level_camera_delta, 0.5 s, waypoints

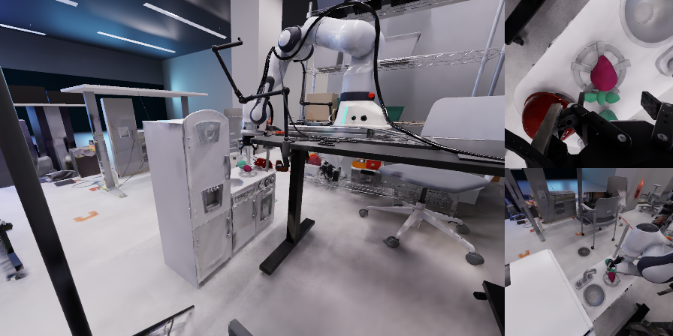R -33 297 1284, -5 100 3, -98 -4 -18, 82. Camera 434, 0 29 96, 100 0 0

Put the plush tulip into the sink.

R499593495500506500501
